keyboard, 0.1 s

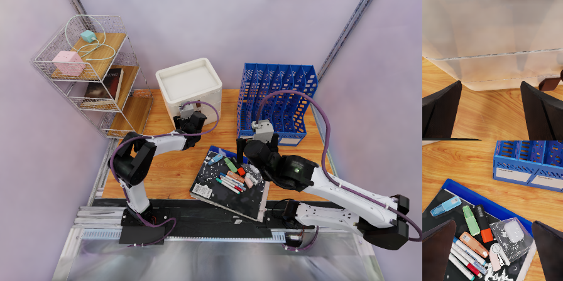R 145 617 332, -11 49 87, 99 -1 14, 91. L -139 761 556, -34 39 86, 94 4 35, 67. Camera 860, -1 86 51, 100 1 0

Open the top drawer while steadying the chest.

L> a8 f1 w4 e2 x1
